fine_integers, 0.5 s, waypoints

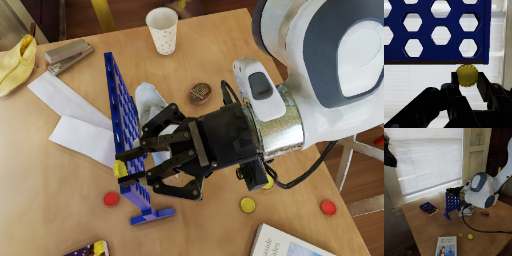R 712 -50 268, 86 -48 -20, 49 87 0, 30. Camera 714 81 587, -30 -32 -90, -73 68 -1
71206,-5038,26765,4459,17277,-3680,3017

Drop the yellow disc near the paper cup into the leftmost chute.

71518,-5005,26134,4507,17306,-3631,39
